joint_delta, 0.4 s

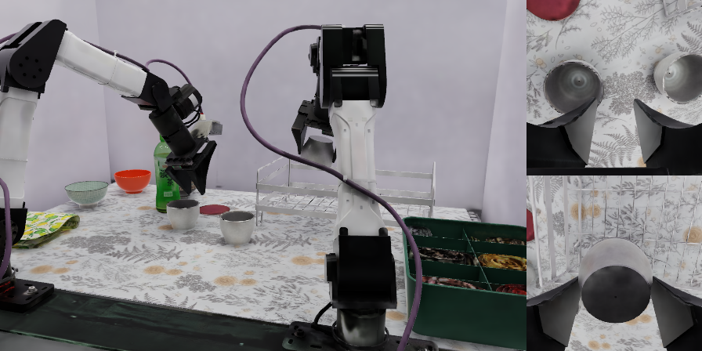R joints 14 121 121 -55 -2 18, 490 -164 188, 54 16 -83, 0 -98 -19, 77. L joints -26 104 80 -33 5 -8, 386 102 107, 46 -30 -84, -35 -93 14, 43. Camera -545 -325 374, 94 27 -23, 27 -96 0

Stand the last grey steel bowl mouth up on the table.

R509389371562366599459 L527425450562604448501
